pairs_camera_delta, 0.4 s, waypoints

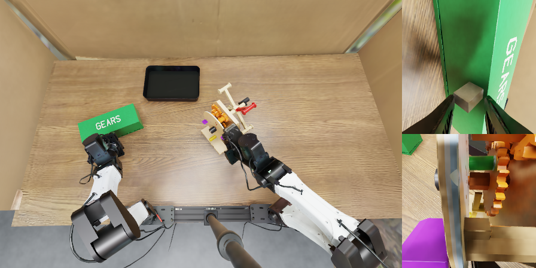R 92 26 789, -47 -36 81, 78 -59 20, 4. L -368 13 866, -26 -46 85, -27 -81 -52, 32. Camera 893, -1 -33 -94

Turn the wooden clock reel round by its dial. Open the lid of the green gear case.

R: position x=+18 y=-25 z=+4 rotation rx=+1.5 ry=-5.1 rz=-16.5 grip=-4 | L: position x=-29 y=-76 z=-34 rotation rx=-6.0 ry=+1.0 rz=-0.6 grip=+1
